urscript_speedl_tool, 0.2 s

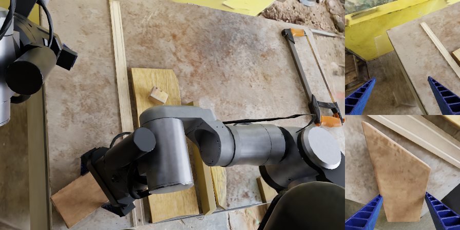R 164 686 85, -7 100 -6, 63 0 -78, 78. L -3 549 344, 18 71 68, 96 1 -26, 103. Camera 706, 43 83 35, 89 -46 0

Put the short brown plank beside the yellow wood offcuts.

speedl(in_tool([0.063, 0.045, -0.167, 0.00, -0.02, -0.27]), a=5) # right
rq_move(166) # right
speedl(in_tool([0.000, 0.000, 0.000, 0.00, 0.00, 0.00]), a=5) # left
rq_move(1) # left
